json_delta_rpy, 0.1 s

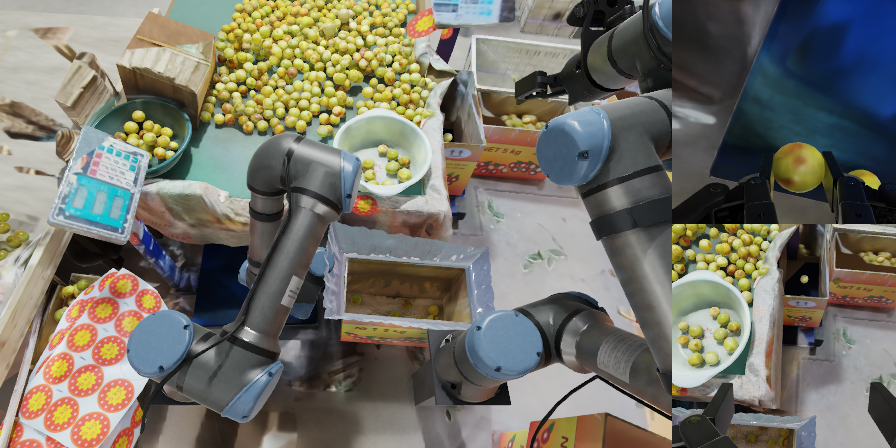R 374 -368 835, 52 1 -86, 0 -100 0, 88. L 394 96 101, 41 22 -89, -45 89 1, 35. Camera -172 15 1333, 50 -2 -87, 0 -100 2

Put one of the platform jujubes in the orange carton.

{"left": {"position": {"x": -6.0, "y": 0.9, "z": 7.9}, "rotation": {"roll": -0.2, "pitch": 0.4, "yaw": 1.0}, "grip": 0.00}}
